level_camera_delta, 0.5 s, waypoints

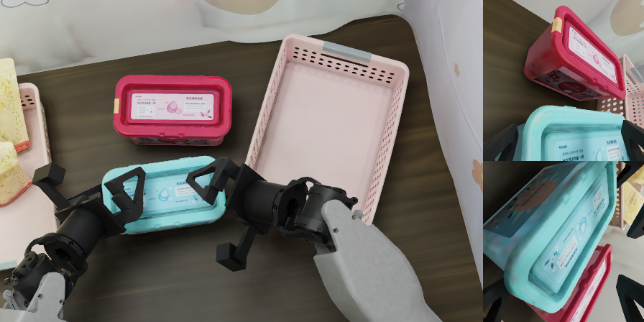R -44 1137 284, -73 61 30, -56 -79 23, 89. L -183 1144 297, 40 47 79, 71 -70 6, 90. Camera 1257, 0 96 28, 100 0 0

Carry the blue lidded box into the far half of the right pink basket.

R481499499500501499500 L516498493500499501499
